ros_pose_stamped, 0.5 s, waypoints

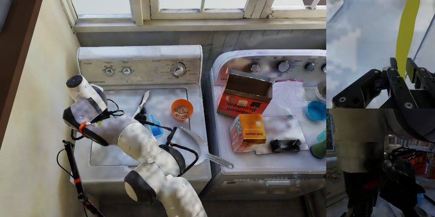R 479 608 79, 1 -5 -100, -54 84 -5, 18. Camera 16 155 1239, 46 11 -88, 24 -97 0
pose: {position: {x: 0.4787, y: 0.6083, z: 0.0793}, orientation: {x: 0.283, y: -0.959, z: 0.027, w: 0.004}}
gripper: {position: 0.0179}

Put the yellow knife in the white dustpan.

pose: {position: {x: 0.4771, y: 0.5425, z: 0.0852}, orientation: {x: 0.232, y: -0.972, z: 0.024, w: -0.002}}
gripper: {position: 0.0002}
